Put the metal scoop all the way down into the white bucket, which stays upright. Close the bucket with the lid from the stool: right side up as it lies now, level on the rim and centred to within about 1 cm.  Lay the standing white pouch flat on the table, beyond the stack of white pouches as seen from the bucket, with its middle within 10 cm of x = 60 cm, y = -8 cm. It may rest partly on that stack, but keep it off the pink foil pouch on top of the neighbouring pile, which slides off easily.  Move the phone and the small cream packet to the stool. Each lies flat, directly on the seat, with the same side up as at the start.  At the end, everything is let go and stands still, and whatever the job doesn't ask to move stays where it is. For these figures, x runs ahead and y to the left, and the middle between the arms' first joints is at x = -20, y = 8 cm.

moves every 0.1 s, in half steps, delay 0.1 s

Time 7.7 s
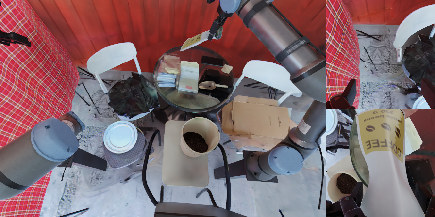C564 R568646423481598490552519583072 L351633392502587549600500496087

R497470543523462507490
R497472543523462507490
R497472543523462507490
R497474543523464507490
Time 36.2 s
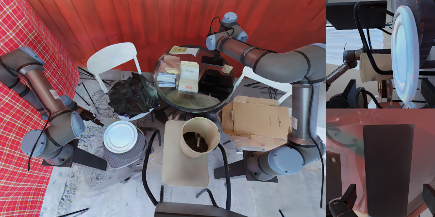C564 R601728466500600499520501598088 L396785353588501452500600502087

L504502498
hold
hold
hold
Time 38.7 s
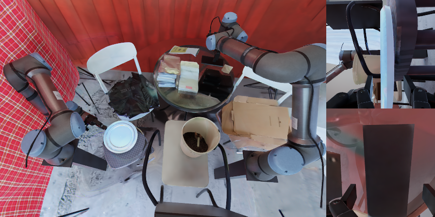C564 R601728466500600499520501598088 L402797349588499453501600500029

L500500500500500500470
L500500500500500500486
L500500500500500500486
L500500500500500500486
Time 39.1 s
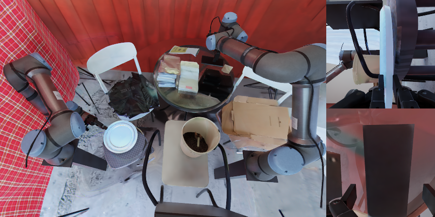C564 R601728466500600499520501598088 L402797349588499453501600500014

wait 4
L500454500
L500408500
L500372500
L500374500
L504374499
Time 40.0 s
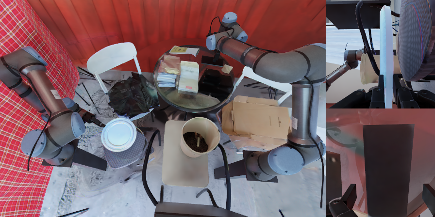C564 R601728466500600499520501598088 L402778349588499453501600500014

L508374499
L524378497
L537380493
L557390489
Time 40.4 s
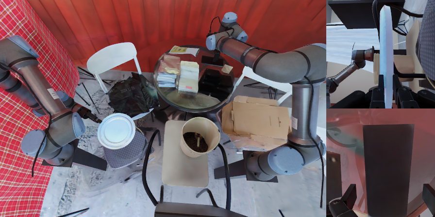C564 R601728466500600499520501598088 L405756348588499453501600500014

L569396487
L581404484
L583406483
L585408483
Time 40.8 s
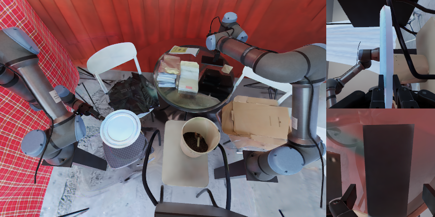C564 R601728466500600499520501598088 L418738346588499453500600500014

L585408483
L553440489
L524474495
hold
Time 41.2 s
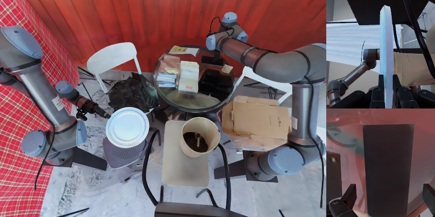C564 R601728466500600499520501598088 L429727344588500453500600500014

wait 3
L504500503
L518498516
L541496533500500498490
L569496552499502494490
L597496562497500494490
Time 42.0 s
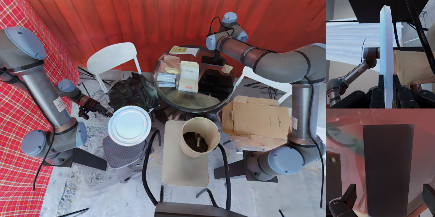C564 R601728466500600499520501598088 L433726347588499453501600500014

L626498566497500494490
L653500563
L680504553
L704508534
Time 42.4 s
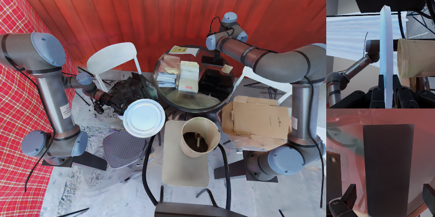C564 R601728466500600499520501598088 L461726360588496453504600499014

L721512512498500502490
L730516486499500506490
L729520460501502508490
L718524438503502510490
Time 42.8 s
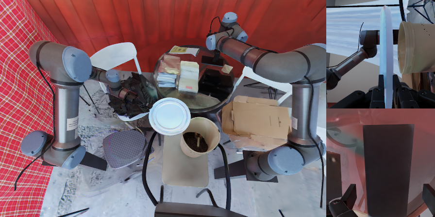C564 R601728466500600499520501598088 L501729359588498452501600498014

L699526420505502509490
L674524411506502511490
L642522415507502509490
L604518428507502507490
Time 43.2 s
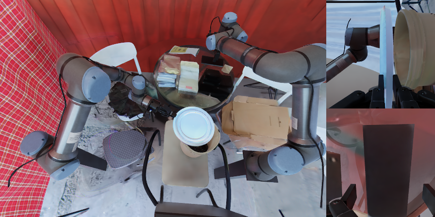C564 R601728466500600499520501598088 L534733345587506451495600502014

L561512454
L527506478
L507502495
hold
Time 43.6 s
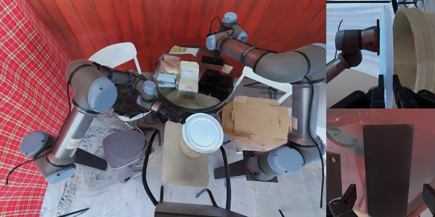C564 R601728466500600499520501598088 L542734339587508451493600504014

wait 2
L498510500
L498518498
L498518498
L498516498
L496518499
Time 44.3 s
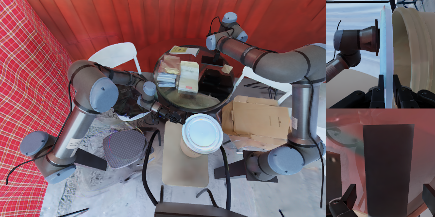C564 R601728466500600499520501598088 L542737339587508451494600504014

L496520497
L492514499
L490510503
L490506503
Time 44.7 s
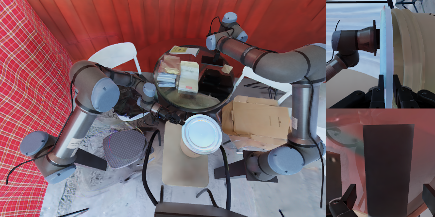C564 R601728466500600499520501598088 L541739339587508451494600504014

L490506503
L490504503
L490504503
L494506501498500498490
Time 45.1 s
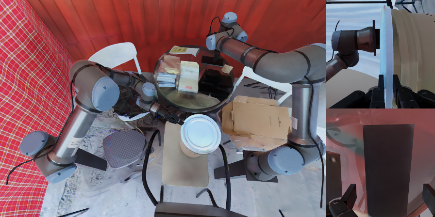C564 R601728466500600499520501598088 L540740339587508451494600504014

L496508501
L498510500496500497490
L498508500
L498508500
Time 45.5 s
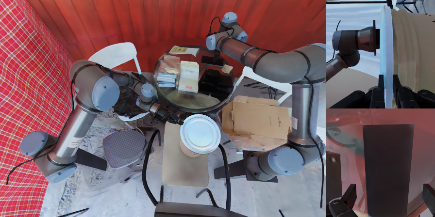C564 R601728466500600499520501598088 L540741339587505451496600502014

L498506500500500498490
L498508500
L498506498498500496490
L498506498
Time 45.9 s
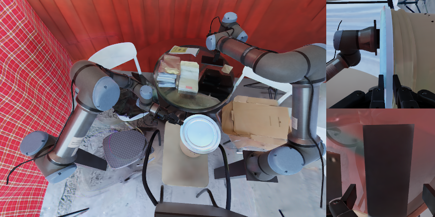C564 R601728466500600499520501598088 L540742340587504451497600502014

L498506498
L500506500
L500506500498500498490
L500506500
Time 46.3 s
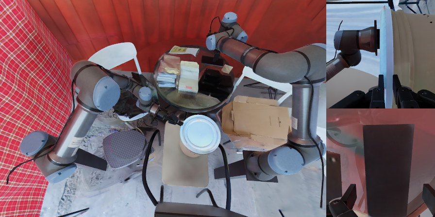C564 R601728466500600499520501598088 L540743340587503451498600501014

L498506498498500496490
L498506498
L498506498
L498504500
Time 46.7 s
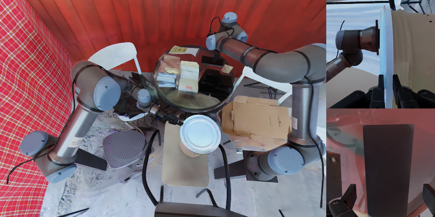C564 R601728466500600499520501598088 L540744339587501451500600500014

L498504500
hold
hold
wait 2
L500500500500500498522
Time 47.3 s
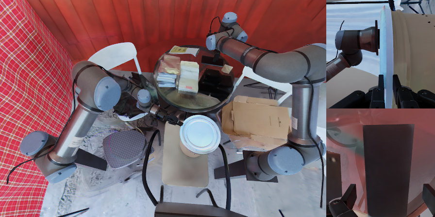C564 R601728466500600499520501598088 L539745339587501451499600500014

L500500500500500498522
L500500498498500500522
L500500498498500502513
L491498505
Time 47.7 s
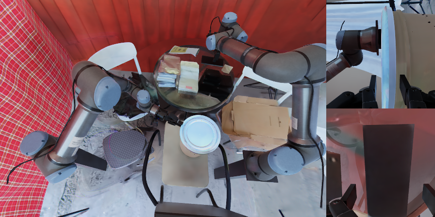C564 R601728466500600499520501598088 L539745339587500451499600499036

L481498512
L466480520
L459462524
L453438526
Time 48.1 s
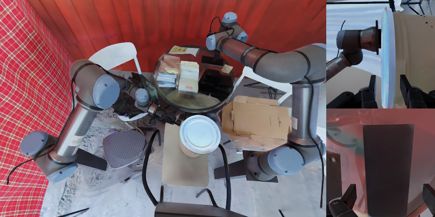C564 R601728466500600499520501598088 L535742342587500451499600500036

L451430527
L470448518
L487476508
hold
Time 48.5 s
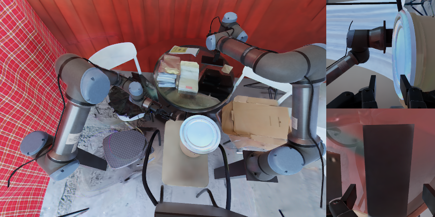C564 R601728466500600499520501598088 L528733346587500451499600500036

hold
hold
L493494507
L472480534
L437456571
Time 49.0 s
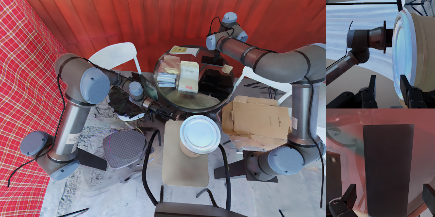C564 R601728466500600499520501598088 L527732347587500451499600499036

L399434606
L361414627
L324398636
L289384634
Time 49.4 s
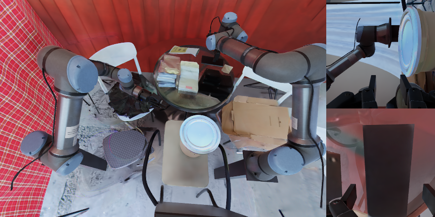C564 R601728466500600499520501598088 L505719368587500451499600499036

L259374618
L238370594
L327414551
L325416531
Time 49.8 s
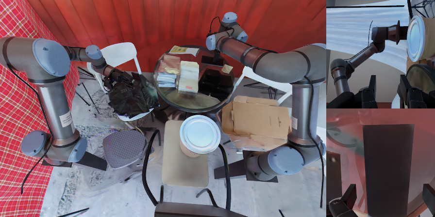C564 R601728466500600499520501598088 L467699385587500451500600500036

L304408511
L232374502
L254382471
L284394453
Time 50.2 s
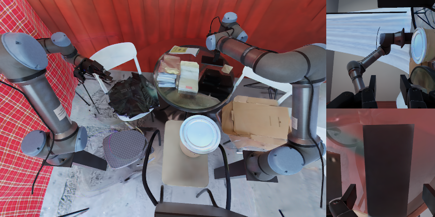C564 R601728466500600499520501598088 L424679386587500451500600499036

L319410441
L355426442
L395444449
L437466466
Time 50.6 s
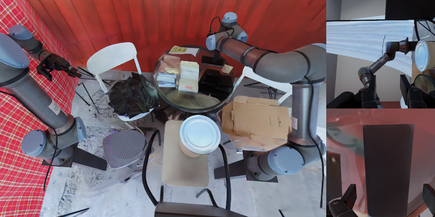C564 R601728466500600499520501598088 L396664376587500451500600499036

L474486483
L493496495
hold
hold
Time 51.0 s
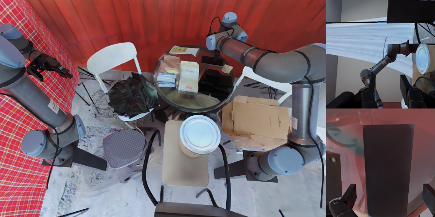C564 R601728466500600500520501598088 L392663374587500451500600499036

hold
R498512500
R494524501
R494530501
R494530499
R494532499
R496526499
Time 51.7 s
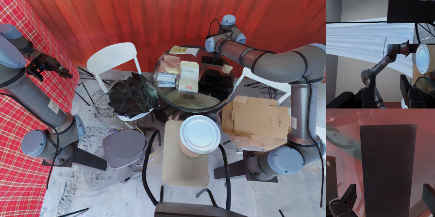C564 R600734466500600500520500598088 L392662374587500451500600499036

R496526499
R498526498
R498528498
R498522498
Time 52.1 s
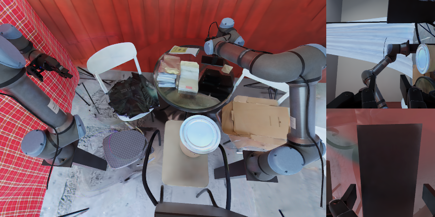C564 R600738466500600500520501598088 L392662374587500451500600499036

R498512498
R498506498
R498502498500500500460
R498502498500500500460
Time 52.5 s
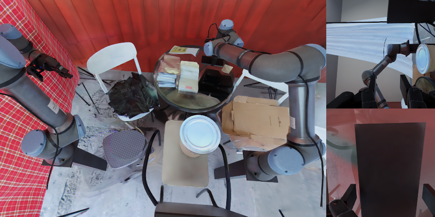C564 R600739466500600500520501598087 L392662374587500451500600499036

R498502500500500500460
R498500500500498500460
R498500500500498498460
R500500500500500498460
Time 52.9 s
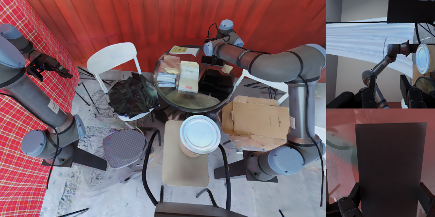C564 R600739466500600500520500598076 L392662374587500451500600499036

hold
hold
hold
hold
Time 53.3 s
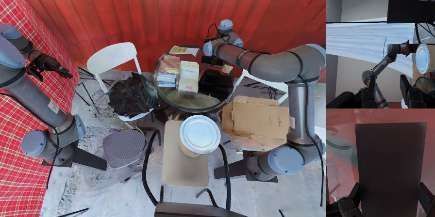C564 R600739466500600500520500598076 L392662374587500451500600499036

R500456500
R498412498
R482378488502498502490
R467378478
R442394459502496502490
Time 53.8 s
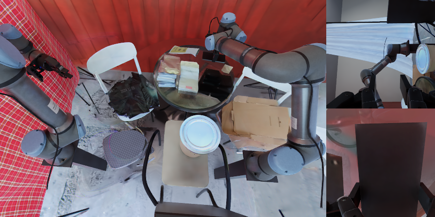C564 R599726465500600499520500598076 L392662374587500451500600499036

R429408447
R418418440500496500490
R419420438500496500490
R419420438
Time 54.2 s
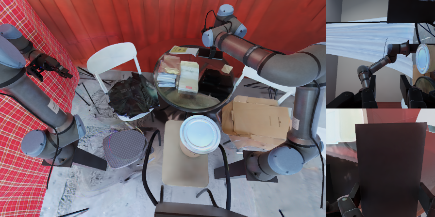C564 R585709454500600499517501599076 L392662374587500451500600499036

R419420438500496500490
R421422438500496500490
R421422438500494500490
R419420438
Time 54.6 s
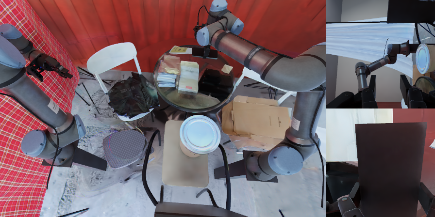C564 R571696443501600499515501599076 L392662374587500451500600499036

R418420440502496502490
R420420440502496502490
R419418438
R419418438500496500490
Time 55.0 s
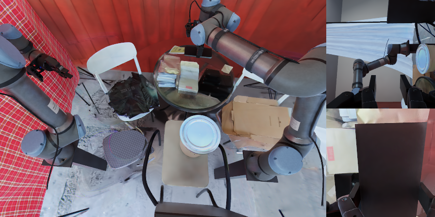C564 R556683432500600499512501599076 L392662374587500451500600499036

R419418438500496500490
R420420440500494502490
R419422438
R419420438502496502490
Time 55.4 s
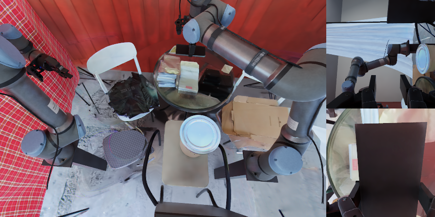C564 R542669421500600499509501600076 L392662374587500451500600499036

R421420436502496500490
R421420438
R421422438500496500490
R448452460
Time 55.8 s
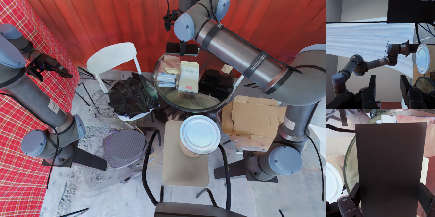C564 R528656410500600500507500600076 L392662374587500451500600499036

R477478481
hold
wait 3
R484510498500498502490
R440548490500494502490
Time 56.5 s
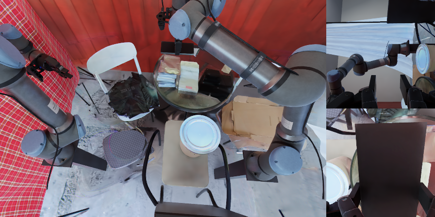C564 R524653408500600500506500600076 L392662374587500451500600499036

R375606470500488500490
R315670441500482498490
R274722406500478498490
R348658429500484500490
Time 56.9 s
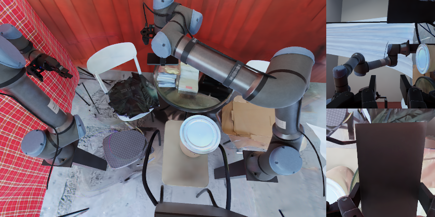C564 R496678399500600500497500600076 L392662374587500451500600499036

R342684399500482500490
R329724361500478500490
R346702369500480498490
R365714348500480498490
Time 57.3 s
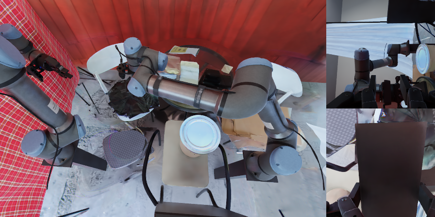C564 R466715376500600500484500599076 L392662374587500451500600499036

R375738316500478500490
R392712335500480500490
R425708326500480498490
R444714318500480498490
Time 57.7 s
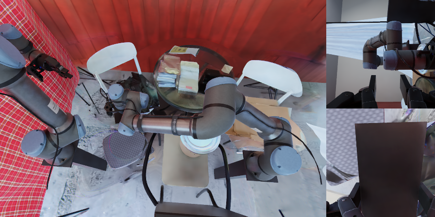C564 R449747352500600500474500597076 L392662374587500451500600499036

R452690333500482498490
R479668353500484498490
R494654364500486500490
R498678341500484500490
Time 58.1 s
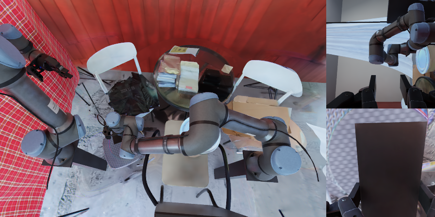C564 R442783320500600500462500593076 L392662374587500451500600499036

R507612400500490500490
R507552457
R505516489
R502506500
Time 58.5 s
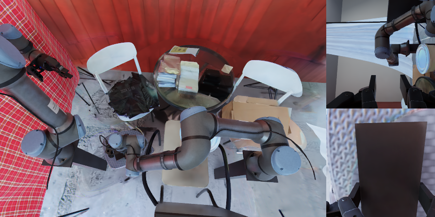C564 R442797307500600500459500591076 L392662374587500451500600499036

R502504500
hold
hold
hold
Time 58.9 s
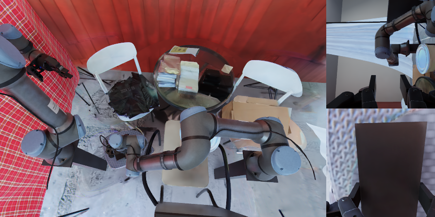C564 R443797307500600500458500591076 L392662374587500451500600499036

R500504500
R500508500
R500512500
R498512500
R500508500500500500514
R500504500500500500513
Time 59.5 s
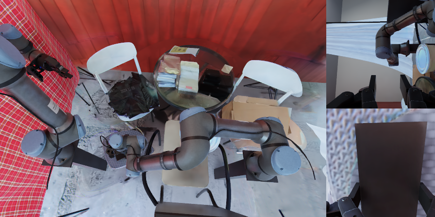C564 R443799307500600500458500591076 L392662374587500451500600499036

R500500500500500500513
R500500500500500500507
R500454500
R500408500
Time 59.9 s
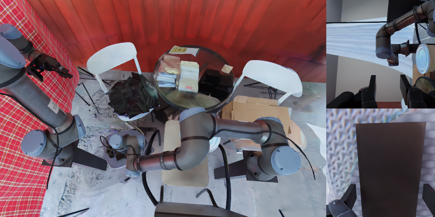C564 R443798307500600500458500591088 L392662374587500451500600499036

R500370500
R500370500
R511374509500506500500
R520374518500512500500
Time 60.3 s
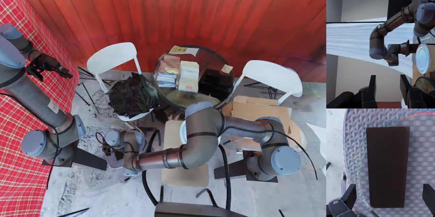C564 R443776307500600500459500591088 L392662374587500451500600499036

R539382533500522500500
R552390542500528500500
R567406552500536500485
R574412557500538502485
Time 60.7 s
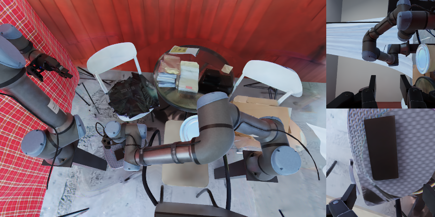C564 R452757314501600500474500596087 L392662374587500451500600499036

R579420562500542502487
R579420564500542500500
R579422564500544500500
R581422564500542500500
